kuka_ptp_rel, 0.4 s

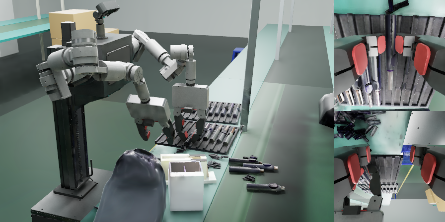R joints 19 63 -17 -115 -71 -43 -10, 316 -63 83, -1 55 -84, -100 0 1, 106. L joints -149 -112 150 -67 -44 111 17, 426 87 28, 0 -1 -100, -100 3 0, 24. Camera 935 -1681 852, -32 88 -34, 94 34 0

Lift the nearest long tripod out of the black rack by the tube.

R: GRIP(105.8)
L: PTP_REL {A1 0.12, A2 0.04, A3 0.08, A4 -0.02, A5 0.06, A6 -0.10, A7 0.02}
L: GRIP(24.6)
